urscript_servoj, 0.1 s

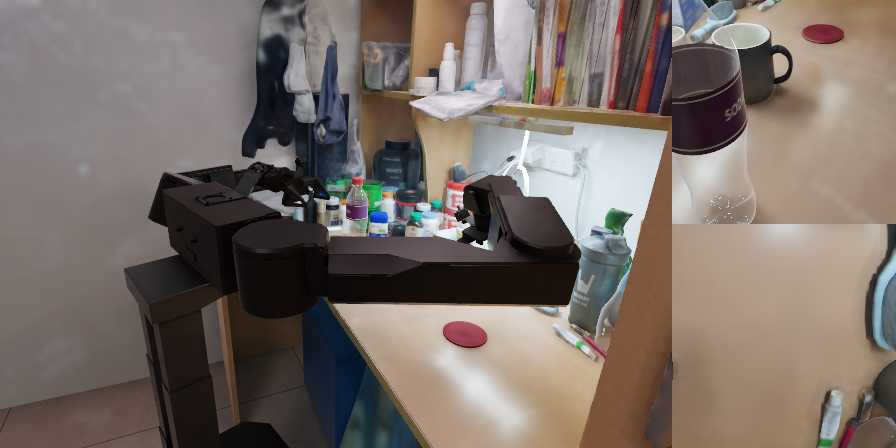R joints -92 43 84 -82 -74 35 89, 642 -248 149, 29 -12 -95, 91 -26 31, 99. L joints 64 -66 -61 72 88 -77 -25, 540 298 181, 15 -95 -27, -99 -16 0, 99. Torso joints 160. Base. Camera -160 -674 540, 59 73 -34, 78 -63 0
servoj([-1.6027, 0.7459, 1.4641, -1.4383, -1.2840, 0.6071, 1.5507]) # right
rq_move(2) # right
servoj([1.1206, -1.1504, -1.0561, 1.2604, 1.5359, -1.3495, -0.4424]) # left
rq_move(2) # left
set_torso([0.160])
set_base([0.000, 0.000, 0.0000])

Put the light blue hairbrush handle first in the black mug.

set_base([0.009, -0.005, 0.0075])
